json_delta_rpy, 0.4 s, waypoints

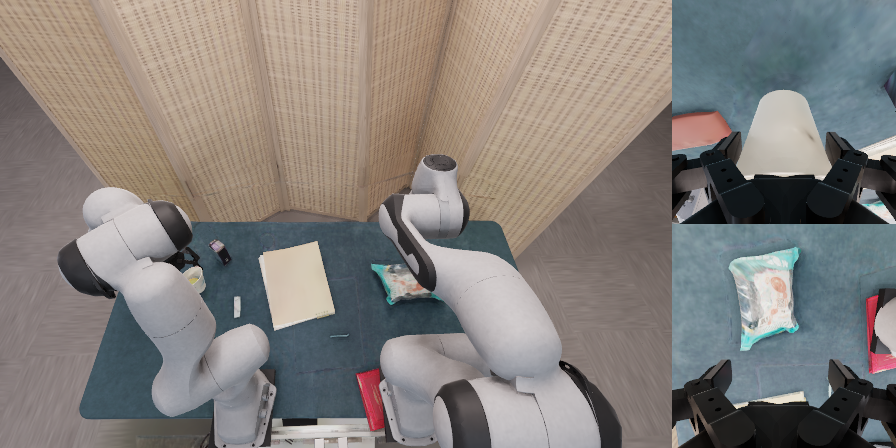R 322 -249 323, -3 0 -100, -100 -2 3, 85. L 346 464 89, -33 -48 -81, 83 -56 -1, 74. Camera -170 -10 1159, 57 -2 -82, -3 -100 1

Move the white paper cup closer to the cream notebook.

{"left": {"position": {"x": -0.9, "y": -4.0, "z": -34.0}, "rotation": {"roll": -0.3, "pitch": 0.0, "yaw": 0.9}}}
